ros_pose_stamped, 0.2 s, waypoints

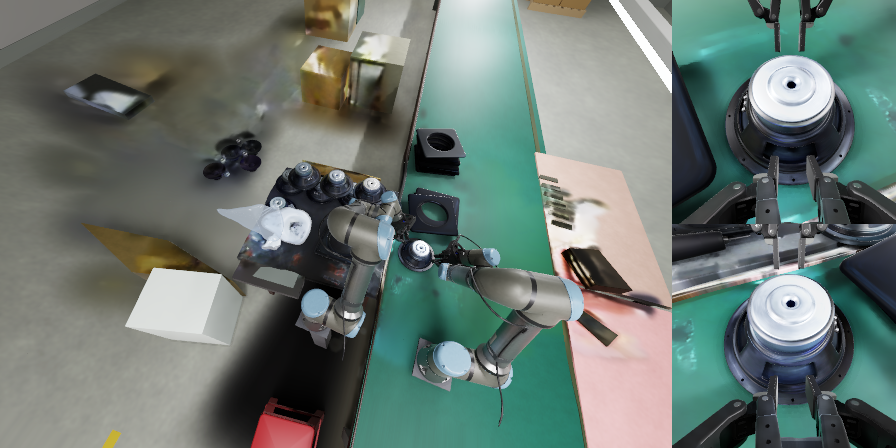R 495 -190 41, 16 59 -79, 96 -26 0, 31. L 543 -17 52, -13 -52 -84, -97 26 -1, 32. Camera -263 91 1304, 51 19 -84, 37 -93 1
right_pose: {position: {x: 0.4947, y: -0.1902, z: 0.0410}, orientation: {x: -0.753, y: -0.575, z: -0.256, w: 0.194}}
right_gripper: {position: 0.0315}
left_pose: {position: {x: 0.5427, y: -0.0172, z: 0.0522}, orientation: {x: 0.583, y: -0.763, z: 0.173, w: 0.221}}
left_gripper: {position: 0.0315}

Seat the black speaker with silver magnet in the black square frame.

right_pose: {position: {x: 0.4947, y: -0.1902, z: 0.0411}, orientation: {x: -0.753, y: -0.575, z: -0.257, w: 0.194}}
right_gripper: {position: 0.0317}
left_pose: {position: {x: 0.5426, y: -0.0172, z: 0.0522}, orientation: {x: 0.582, y: -0.763, z: 0.173, w: 0.221}}
left_gripper: {position: 0.0317}
